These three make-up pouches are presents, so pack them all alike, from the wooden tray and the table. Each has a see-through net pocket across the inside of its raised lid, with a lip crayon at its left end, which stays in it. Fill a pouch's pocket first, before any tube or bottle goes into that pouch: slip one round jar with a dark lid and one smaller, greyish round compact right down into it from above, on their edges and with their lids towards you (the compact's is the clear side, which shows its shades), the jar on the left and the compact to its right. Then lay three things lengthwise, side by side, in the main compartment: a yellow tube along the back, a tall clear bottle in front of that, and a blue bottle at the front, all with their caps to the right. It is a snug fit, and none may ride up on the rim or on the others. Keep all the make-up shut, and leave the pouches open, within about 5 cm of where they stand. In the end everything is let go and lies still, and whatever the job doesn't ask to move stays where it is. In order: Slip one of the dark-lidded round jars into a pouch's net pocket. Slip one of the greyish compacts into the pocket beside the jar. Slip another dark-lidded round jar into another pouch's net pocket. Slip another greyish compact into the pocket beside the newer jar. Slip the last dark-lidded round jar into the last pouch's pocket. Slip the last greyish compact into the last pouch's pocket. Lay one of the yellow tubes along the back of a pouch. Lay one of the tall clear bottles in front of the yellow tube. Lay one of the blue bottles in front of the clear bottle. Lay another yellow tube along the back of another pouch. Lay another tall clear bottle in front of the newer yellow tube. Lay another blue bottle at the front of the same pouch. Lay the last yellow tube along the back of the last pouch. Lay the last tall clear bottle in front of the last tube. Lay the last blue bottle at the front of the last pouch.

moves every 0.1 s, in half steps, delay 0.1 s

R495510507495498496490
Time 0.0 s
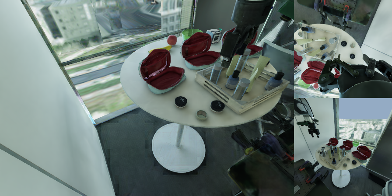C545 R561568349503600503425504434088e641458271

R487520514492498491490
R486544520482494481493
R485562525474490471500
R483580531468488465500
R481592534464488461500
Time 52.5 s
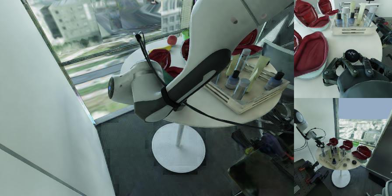C545 R531620366572558537543504410055e574509311

R536452562510526533490
R542460573509532539490
R535474549504526530490
R533478548505526532490
R526482549508526534490
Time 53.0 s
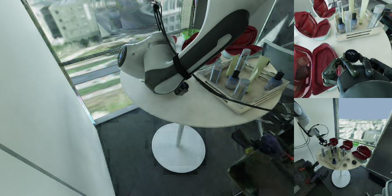C545 R536613380564569533529518406055e582499315

R518488531506520527490
R526484541506524531490
R530480547507526535490
R535476561510530541490
R541470571512532544490
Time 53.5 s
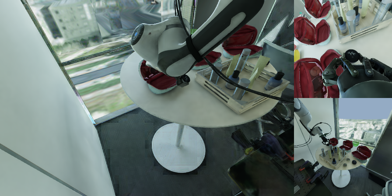C545 R539611392553579531511530405055e590492318

R543468574512534544490
R542468573513534546490
R540470569511534547490
R537470568513532546490
R537470568512532544490
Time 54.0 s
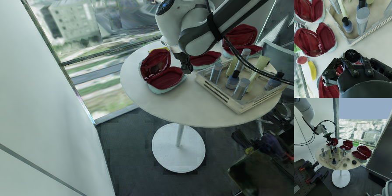C545 R547607409535588531483539409055e600485321

R537470571512532544490
R535470572512532544490
R534470575513532546490
R533470578513532546490
R533470578513532546490
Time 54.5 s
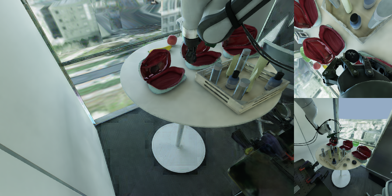C545 R554602424516592535456539419055e609481324

R533470580512532544490
R533472580513532543490
R532472583513530543490
R530472584513530543490
R528474588513530543490
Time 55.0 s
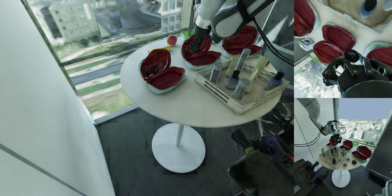C545 R561597440498590544432531434055e615480327

R525478592514530545490
R512490569509522532490
R512496572509522532490
R507494579508524534490
R508488590511526540490
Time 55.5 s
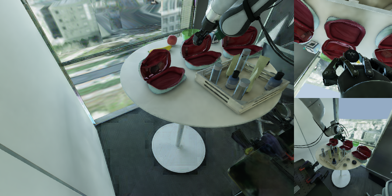C545 R567592452486584552417518448055e620482331

R511488595512524537490
R508492586511520531490
R501500578507516524490
R494504570505512520490
R489504564505510516490
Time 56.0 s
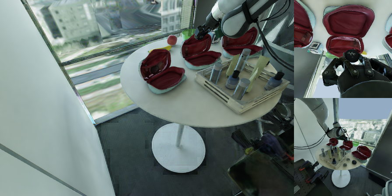C545 R571590462478577560409506460055e622486336

R491506561504508514490
R491506552503506510490
R493512543502504508490
R495516540501504506490
R498520536501504506490
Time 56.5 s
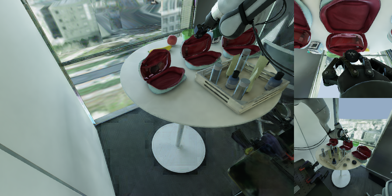C545 R571590467477575562407502463055e623489339

R499522535500502504490
R498520533
R497514532
R495508531
R493506527
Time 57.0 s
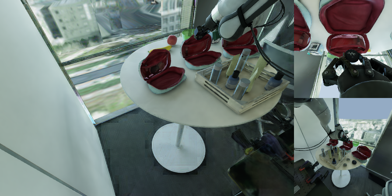C545 R572592468477575562407501464055e623491341

R493504527
R493506525
R495506524
R497506518
R500502512
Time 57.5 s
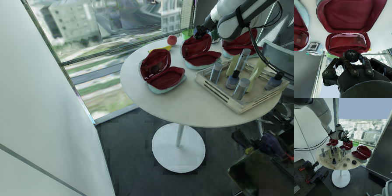C545 R571593471475574563407499464055e623492342

R500500504
hold
R500498496
R501498495
R501498495
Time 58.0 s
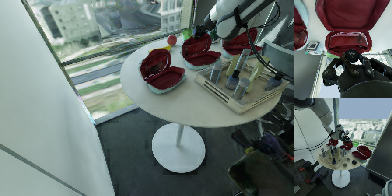C545 R570593472475574562407500463055e623494343

R501498495
R501498495
R501498495
R501498495
R501498495
R501498495
R501498495
R501498495
R501498495
R501500495
R501500495
R502502496
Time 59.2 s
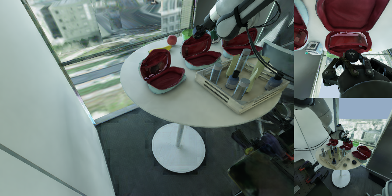C545 R570593472476574562407500463055e623493343

hold
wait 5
R496502505
R493504511498502501490
R489514518496502500490
R486524527
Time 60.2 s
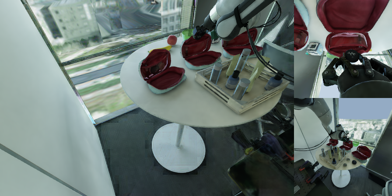C545 R571594471476575561407500464055e623494343

R486534531496502500490
R485546534496502500490
R488556530492500498490
R488560528486500496490
R486552524484500496490
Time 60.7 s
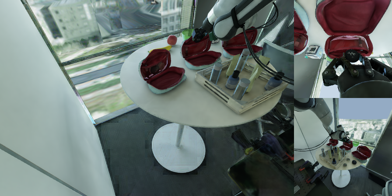C545 R571600472479580557406501465055e622496344

R486542524484498496490
R486536524484498496490
R488534523482498497490
R490536522479500496490
R490538522478500494490
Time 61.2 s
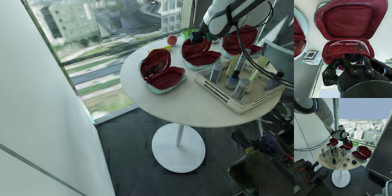C545 R570605471484587546406501465055e622499346

R491532524485500497490
R491532524485498497490
R493534520485498497490
R492534518485498497490
R495530515487500498490
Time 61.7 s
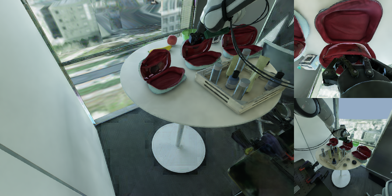C545 R569608470488593535406501465055e621503348

R498528513488500500490
R500524512492500502490
R499520514
R498518517
R498518517
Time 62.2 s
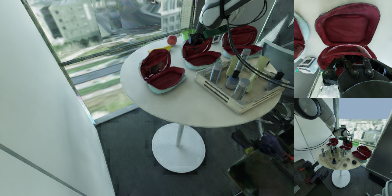C545 R569610469489594531406501465055e621505349

R497516518
R498514517
R498510517
R500504512
R500500507
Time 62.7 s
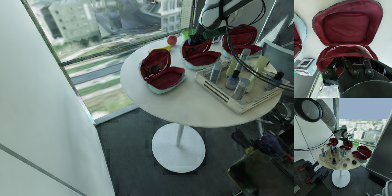C545 R569612471487594530407499465055e622507350

R501496502
R500496500
R502496499
R502496499
R502496499
R502496499
R502496499
R502496499
R502496499
R502496499
R502496499
R502496499
R502496499
R502496499
hold
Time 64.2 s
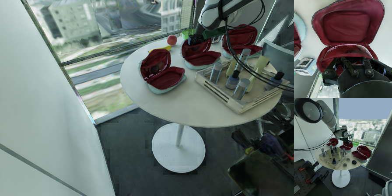C545 R569612472487594530407499465055e622508351

hold
hold
hold
R501500497501500497514
R501500497501500497508
R501500497501500497508
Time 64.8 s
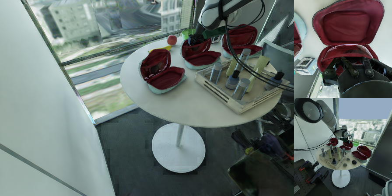C545 R569612472488594531407499464062e622508351

hold
R502496492
R505488488
R505470488
R505454488
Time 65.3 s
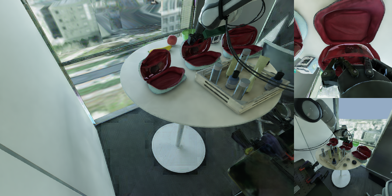C545 R569610472488594531407500464063e621506350

R506438487
R507430484
R510416481
R510406478494502501500
R522410471488506503500
